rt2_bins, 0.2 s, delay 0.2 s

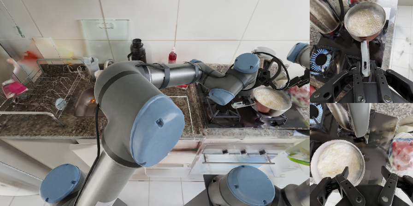R 481 -739 187, 23 6 -97, 26 -97 0, 88. L 397 -446 186, 23 -43 -87, -96 -25 -13, 34. Camera -112 -4 750, 65 1 -76, 1 -100 -1

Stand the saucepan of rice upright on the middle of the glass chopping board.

0 128 128 128 128 128 128 0 132 120 129 125 133 128 157
